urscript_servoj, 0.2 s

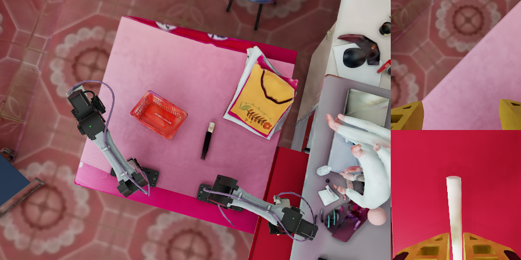R joints -99 80 77 -85 7 -114, -57 -416 184, -13 -2 -99, 25 -97 -1, 6. L joints 48 69 86 -75 0 0, 179 390 286, 36 40 -85, 75 -66 0, 54. Camera -100 -104 1957, 18 5 -98, 27 -96 0
servoj([-1.7251, 1.3977, 1.3456, -1.4762, 0.1242, -1.9834]) # right
rq_move(238) # right
servoj([0.8448, 1.2036, 1.4941, -1.3006, -0.0011, -0.0021]) # left
rq_move(106) # left

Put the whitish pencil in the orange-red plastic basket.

servoj([-1.7260, 1.3924, 1.3887, -1.5285, 0.1167, -1.9841]) # right
rq_move(251) # right
rq_move(105) # left
